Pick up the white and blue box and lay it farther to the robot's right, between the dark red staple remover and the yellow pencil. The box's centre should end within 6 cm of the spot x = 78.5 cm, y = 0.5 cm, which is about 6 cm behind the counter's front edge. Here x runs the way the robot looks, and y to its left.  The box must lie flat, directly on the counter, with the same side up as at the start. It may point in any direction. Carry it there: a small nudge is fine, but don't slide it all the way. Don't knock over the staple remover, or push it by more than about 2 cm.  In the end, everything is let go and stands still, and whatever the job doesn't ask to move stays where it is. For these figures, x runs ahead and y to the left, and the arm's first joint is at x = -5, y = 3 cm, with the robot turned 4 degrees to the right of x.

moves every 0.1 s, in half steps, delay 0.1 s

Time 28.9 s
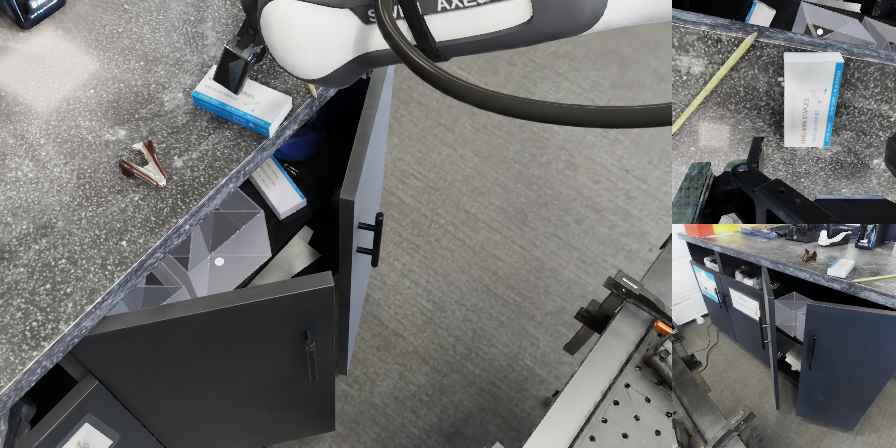C562 R480658384471595515453499412085e586561303

R497502503
R497502503
R497502503
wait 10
R497500503
hold
hold
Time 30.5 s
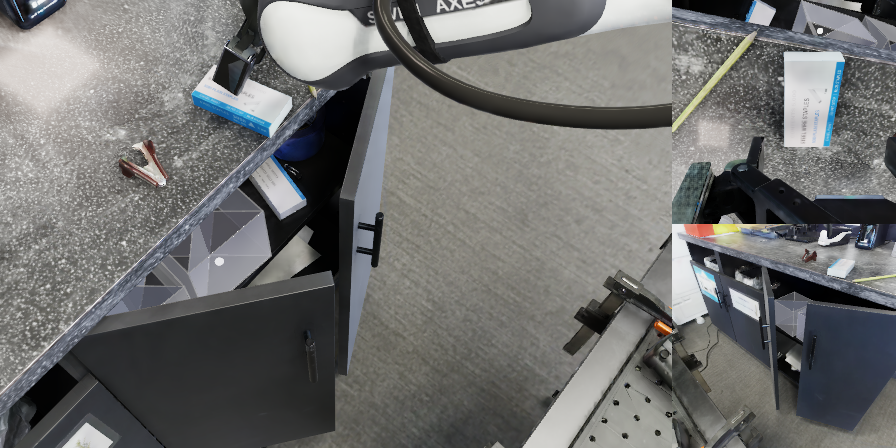C562 R479659385471595515453499412085e586561303

hold
hold
hold
hold
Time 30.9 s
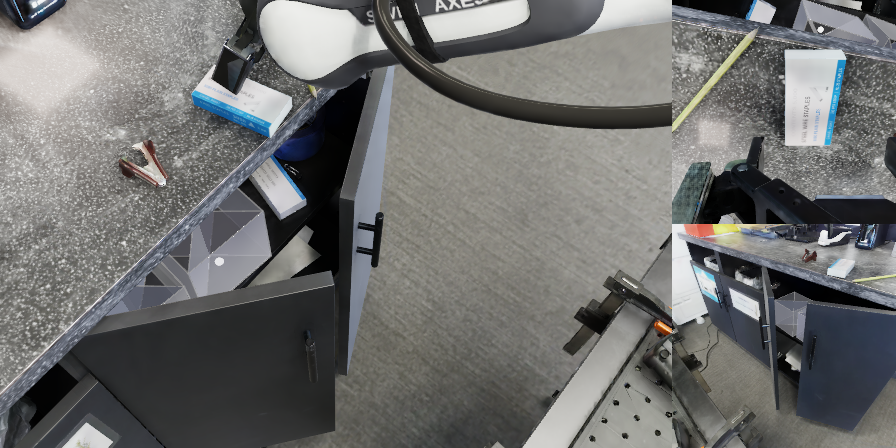C562 R479658385471594515453499412085e586562303

hold
hold
hold
hold
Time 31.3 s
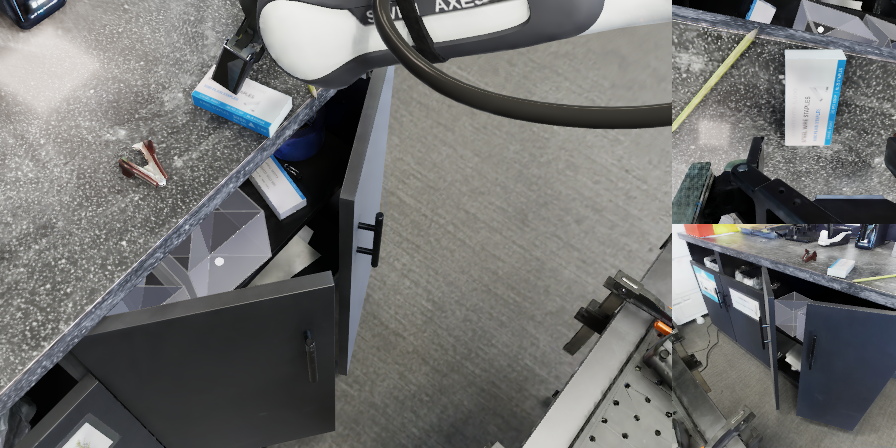C562 R479658385471594515453500412085e586562303

hold
hold
hold
hold
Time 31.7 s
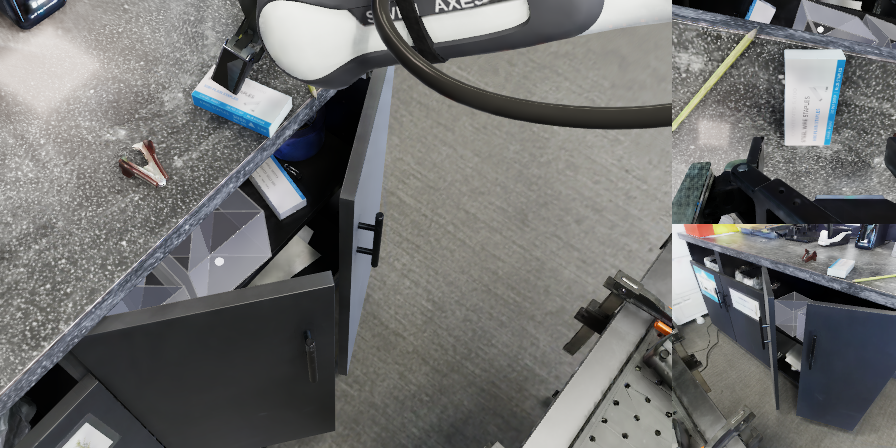C562 R479658385471594515453500412085e586562303

hold
hold
hold
hold
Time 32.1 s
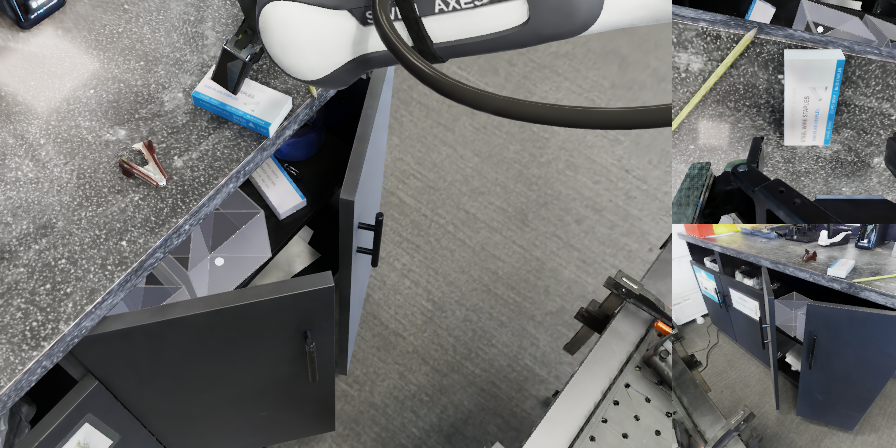C562 R479658385471594515453500412085e586562303

done
